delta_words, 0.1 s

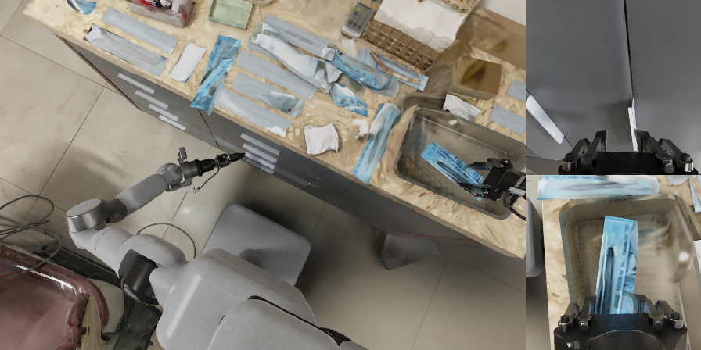R 509 758 105, -12 96 24, 51 -15 85, 46. L -67 1230 250, 93 19 31, 18 -98 6, 35. Camera 1676, 1 99 14, 100 -1 0

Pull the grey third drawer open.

R right 13 down 23 away 5 tipaway 0 close 7 L right 17 up 7 away 6 tipaway 0 open 1
